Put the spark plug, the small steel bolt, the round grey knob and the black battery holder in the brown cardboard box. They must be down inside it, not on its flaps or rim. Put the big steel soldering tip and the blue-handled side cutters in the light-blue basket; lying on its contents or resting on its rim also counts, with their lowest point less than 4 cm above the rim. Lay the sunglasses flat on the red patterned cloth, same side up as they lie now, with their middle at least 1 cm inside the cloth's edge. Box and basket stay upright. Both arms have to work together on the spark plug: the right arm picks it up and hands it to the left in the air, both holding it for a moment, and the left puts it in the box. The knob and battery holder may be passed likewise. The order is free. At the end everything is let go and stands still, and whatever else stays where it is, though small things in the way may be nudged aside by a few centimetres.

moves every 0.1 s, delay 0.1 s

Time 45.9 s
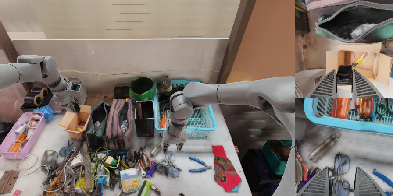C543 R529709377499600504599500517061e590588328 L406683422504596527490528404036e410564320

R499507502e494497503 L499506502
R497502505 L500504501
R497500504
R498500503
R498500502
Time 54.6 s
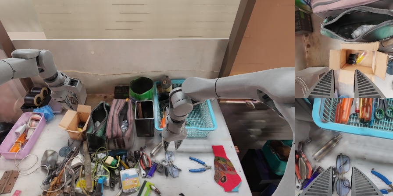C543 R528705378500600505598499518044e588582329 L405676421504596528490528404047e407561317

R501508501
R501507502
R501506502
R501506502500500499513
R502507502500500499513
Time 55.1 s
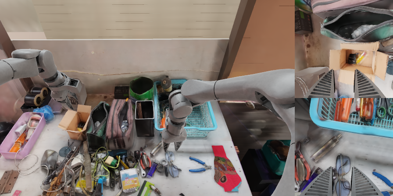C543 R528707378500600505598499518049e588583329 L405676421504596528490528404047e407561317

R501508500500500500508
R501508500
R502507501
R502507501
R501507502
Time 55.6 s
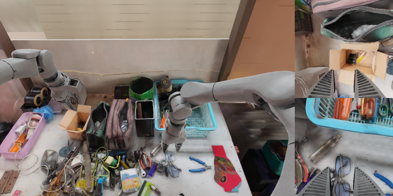C543 R528710378500600505598500518055e587585330 L405676421504596528490528404047e407561317

R501507502
R501507502e502510500
R501508501e502510500
R502507500
R501506502
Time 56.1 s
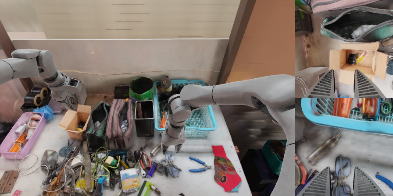C543 R528713378500600504598499518055e587588330 L405676421504596528490528404047e407561317

R501506503
R500507502
R500507502
R500506502
R501506502
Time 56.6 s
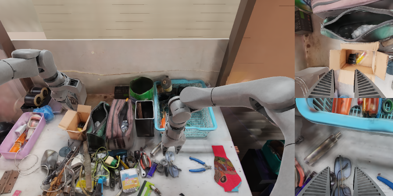C543 R528716378500600505598500518055e587590330 L405676421504596528490528404047e407561317

R501507502
R501507502
R501507502
R501507502
R501507502
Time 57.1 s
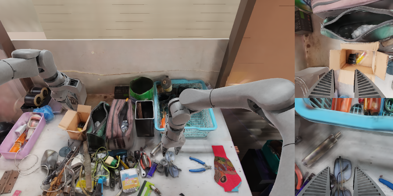C543 R528718378500600505598500518055e587591330 L405676421504596528490528404047e407561317

R501507502e501510499
R501507502e502510499
R502505500
R501503500
hold
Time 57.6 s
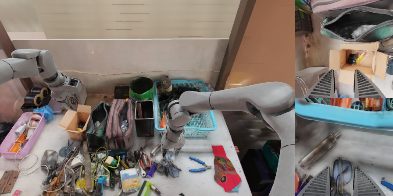C543 R528721378500600505598500517055e587594330 L405676421504596528490528404047e407561317

R500501501
R500501502
R500501502
R500501502
R500501501
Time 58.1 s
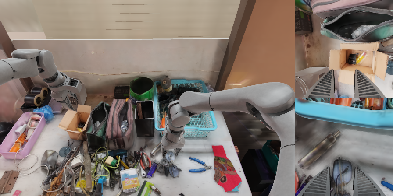C543 R528721379500600505598499518055e587594330 L405676421504596528490528404047e407561317

R500502501
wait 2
R500501500
hold
R500502500
R500500500
hold
R500499500
R500498499
hold
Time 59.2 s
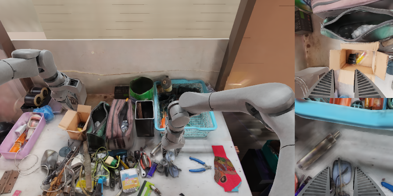C543 R528721378500600505598499518055e587595330 L405676421504596528490528404047e407561317

hold
hold
hold
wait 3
R501501500500500500477
R500501500500500500477
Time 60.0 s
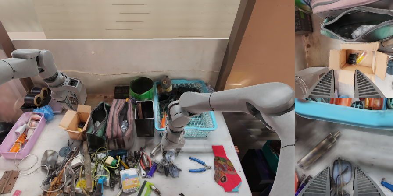C543 R529721378500600505598499518044e587594330 L405676421504596528490528404047e407561317

R500500500500500500489
R500500500500500500494
R500500500500500500494
R500500500500500500494
R500500500500500500504
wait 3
R500492499
R500483498
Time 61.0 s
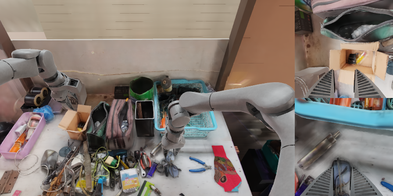C543 R529720378500600505598499518039e587593330 L405676421504596528490528404047e407561317

R501469498
R500458497
R499460499
R499467500
R500482500
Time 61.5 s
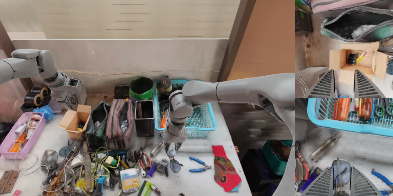C543 R529704377500600505598499517039e590585328 L405676421504596528490528404047e407561317

R499493500
R499498498
R499499498
hold
hold
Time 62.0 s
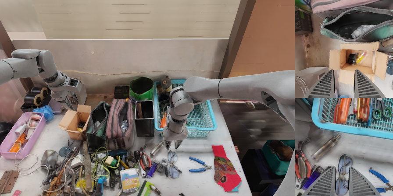C543 R529703378500600506598499518031e590584328 L405676421504596528490528404047e407561317

R500500500
hold
hold
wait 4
R501506492500504500500
R503511484500507500500
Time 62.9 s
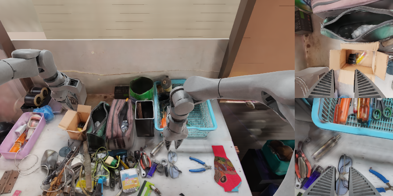C543 R529703377500600506599499516031e591584327 L405676421504596528490528404047e407561317

R507516478500509500507
R507516479500510500507
R505510485500507500505
R504511489499505500500
R504512491499504500500e501500499
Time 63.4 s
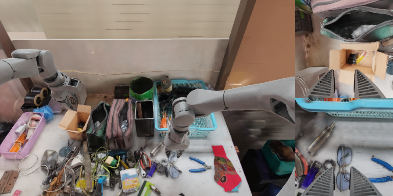C543 R531709369500600506600500504037e596585325 L405676421504596528490528404047e407561317

R505513491500504500500e501499499
R502509494501503500500
R501504497
R501505499
R502507499
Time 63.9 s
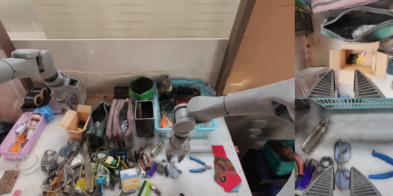C543 R532713366500600505600500499037e596586324 L405676421504596528490528404047e407561317

R502508500
R502507501
R502507501
R503507501
R503505501
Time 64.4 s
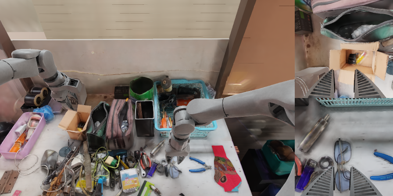C543 R532716366500600505600500500037e596587325 L405676421504596528490528404047e407561317

R502503501
R502502501
R502501501
R502501501
R502501501
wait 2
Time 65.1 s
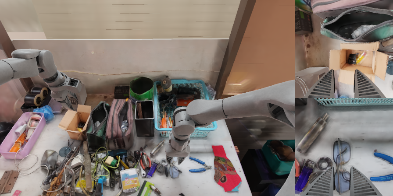C543 R532716366500600505600500499037e596588325 L405676421504596528490528404047e407561317

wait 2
R501503500499501500500
R502506500
R501505499
R500505498
R500506499
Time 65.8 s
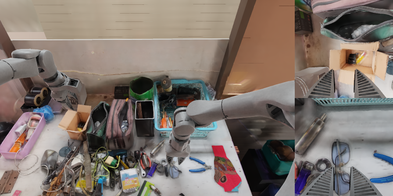C543 R533718366500600505600500498037e596589325 L405676421504596528490528404047e407561317

R501506499
R501506500
R501506500
R501505500
R501503500
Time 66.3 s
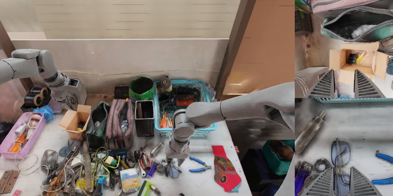C543 R533721366500600505600500499037e595590326 L405676421504596528490528404047e407561317

hold
R500501501500500499475
R500501501500500499475
R502500500500500499484
R502500500500501500494
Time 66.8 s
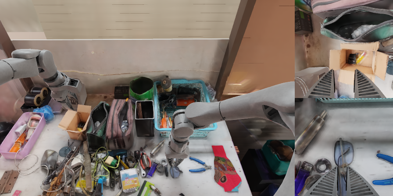C543 R532721366501600505600499499019e595590326 L405676421504596528490528404047e407561317

R502500500500501500494
R502500500500501500494
R502500500500500500504
R502500499
R502500499
hold
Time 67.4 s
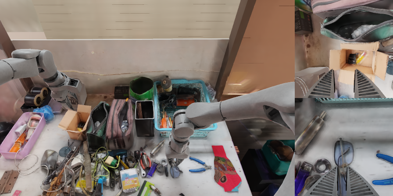C543 R532721366500600505600500499019e595589325 L405676421504596528490528404047e407561317

hold
R501492499
R501484499
R499473498
R498466498
R497468500
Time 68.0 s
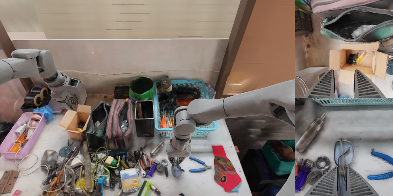C543 R533712365501600505600499499019e597586324 L405676421504596528490528404047e407561317

R498474500
R498485500
R497493500
R497497499
R497498499
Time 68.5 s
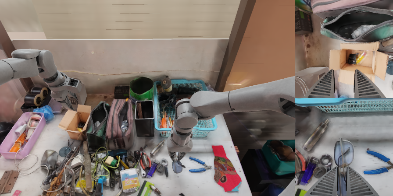C543 R533706365501600505600499499019e598582323 L405676421504596528490528404047e407561317

R498498499
R498498499
R498499500
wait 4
R506500499
R512500498
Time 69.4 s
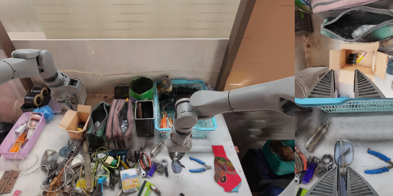C543 R533706365500600505600500499019e599582322 L405676421504596528490528404047e407561317

R516500498
R515500499
R510500499
R510500499e503493496
R513500498e504492495
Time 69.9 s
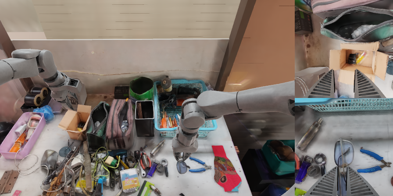C543 R540706364500600504600500498019e603581319 L405676421504596528490528404047e407561317

R514498500
R515499500
R514500499
R514500498
R514500498
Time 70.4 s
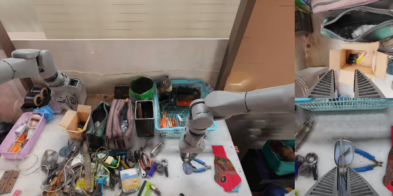C543 R547706364501600505600499499019e606579316 L405676421504596528490528404047e407561317

R515500498
R515500499e505495493
R513500499e504494494
R513498501
R515499500
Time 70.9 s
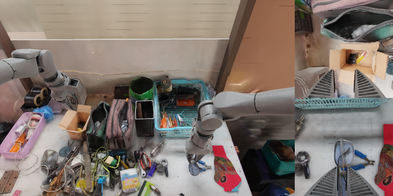C543 R553706363501600505600499499019e609578312 L405676421504596528490528404047e407561317

R516500499
R516500499
R514499499
R514499500
R515500500
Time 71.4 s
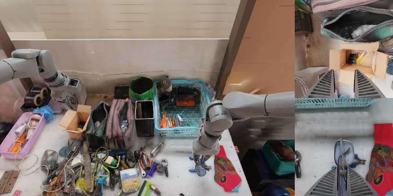C543 R560705362501600505600500499019e613578307 L405676421504596528490528404047e407561317

R516500499
R516500499e504497493
R514500500e503498494
R514498501
R516499499
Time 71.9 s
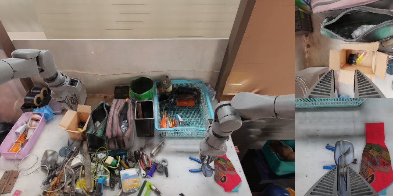C543 R568705361501600505600499499019e616578303 L405676421504596528490528404047e407561317

R516500499
R516500500
R514500499
R514500499
R515500499e506510490
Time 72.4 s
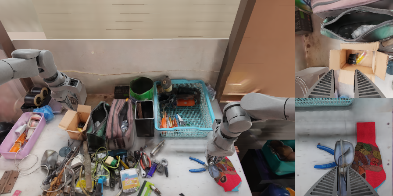C543 R575705360501600505600500499019e619579299 L405676421504596528490528404047e407561317

R516500499e507512490
R516501498
R515501498
R515500499
R515500499
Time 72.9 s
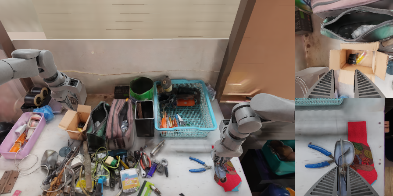C543 R582705360500600505600500499019e621582294 L405676421504596528490528404047e407561317

R516500499
R516500498e504510491
R515500498e504511492
R512506498
R511510499
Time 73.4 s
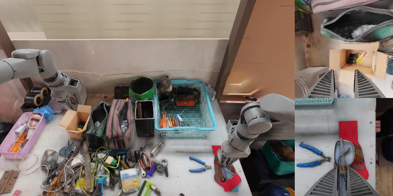C543 R589705359501600505600499499019e623585291 L405676421504596528490528404047e407561317

R510512499500500499500
R511513498
R507509499
R503510499 L506500498500499500500
R502513500 L511500495500497499500
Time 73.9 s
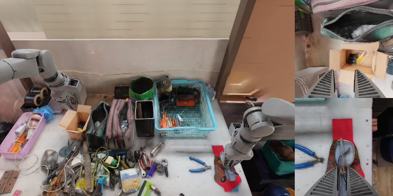C543 R592710359501600505600499499019e623587290 L406676421504596528491528404047e407561317

R502515500 L514499495499496499500
R501514501 L513499495499496499500
R501509501 L510499497
R501506501 L510499497500498499500
R501505502 L513498496500497499500
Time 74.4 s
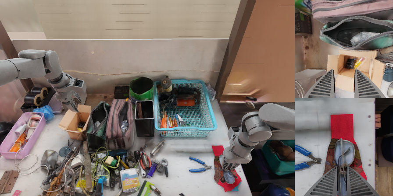C543 R593715358501600504600499499019e623589291 L411676419504596527497527404047e407559316

R501506502 L515498495500496499500
R501506502 L516498496500496500500
R501505502 L514498496500497500500
R501503502 L514498496500497499500
R501502502 L514499495500497499500
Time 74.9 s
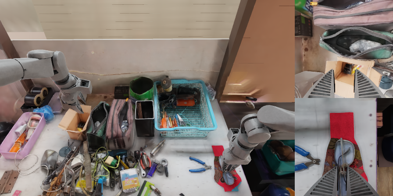C543 R593717358501600504600499499019e623589292 L418676416504596526503526404047e408556316

R501501502 L515499495499497499500
R501500503 L515499495499497499500
R500500503 L513499495500497500500
R500500502500500500516 L513499495500496500495
R500501501500500500516 L515498495500496499495
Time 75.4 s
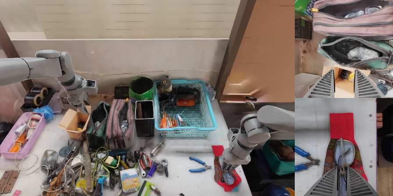C543 R593717359501600505600499499023e623589292 L425676414503597526509525404045e410555316

R500501500500500500511 L514499495499497499500
L514499495499497499500
L513500495500497500500
L513501494500497500500
L514500494499496499500
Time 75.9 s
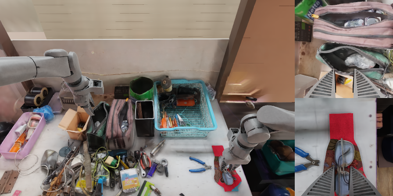C543 R593718359501600505600499499032e623589292 L432676412503597525515525404042e412553316

L514499495499496499500
L514500494499497500500
L513501494499497500500e501502502
L513501494500497500500e500503502
L511504492499496500500
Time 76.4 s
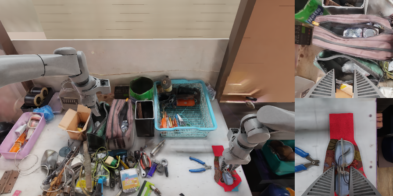C543 R593718359501600505600499499032e623589292 L439675410503597525521524405042e414553317

L513502492499496499500
L514501494499497499500
L512501494499497500500
R500494500 L512501494499497500495
R500489500 L513501494499496499495
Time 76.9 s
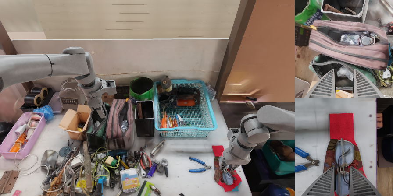C543 R593717359501600505600499499032e623589292 L446675408503597524528522407039e416553318

R500486499 L514502494499496499500
R500486498 L513502493499497500500
R500486498 L512501494499497500500
R499486498 L511501494500497500500
R499485498 L509501495500497500500
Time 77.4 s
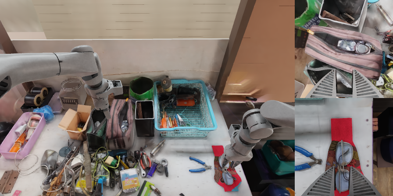C543 R593710359502600505600498499032e623587290 L453675405503597524534521408037e419553319

R499484499499499500500e502501495 L509502494
R499484499e501501496 L509501495499498500500
R499486496 L509501495499497499500
R500485498500499500500 L509501496499497499500
R499486499 L507501497499497500500
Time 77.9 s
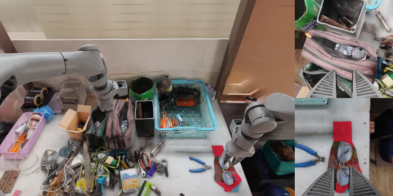C543 R592703360502600505600498500032e624587289 L458675403503597523538520409037e421553320

R497490499499496501507 L509501496500497500500
R495493498499493500507 L512500495500497500500
R496494501500492499500 L513501493499497500500
R495495500499492500500 L513501494499496500500
R495496500499493500500 L511501495499496500500e514495501
